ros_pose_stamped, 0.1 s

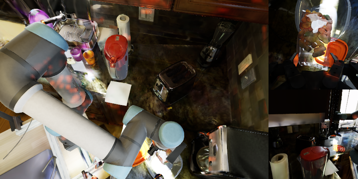R 357 -328 190, 2 8 -100, -97 -24 -4, 67. Camera 195 -385 962, 25 41 -88, 85 -53 0
pose: {position: {x: 0.3570, y: -0.3277, z: 0.1899}, orientation: {x: -0.789, y: 0.613, z: 0.016, w: 0.039}}
gripper: {position: 0.0668}

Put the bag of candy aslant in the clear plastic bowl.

pose: {position: {x: 0.3426, y: -0.3674, z: 0.1894}, orientation: {x: -0.795, y: 0.600, z: 0.035, w: 0.079}}
gripper: {position: 0.0540}
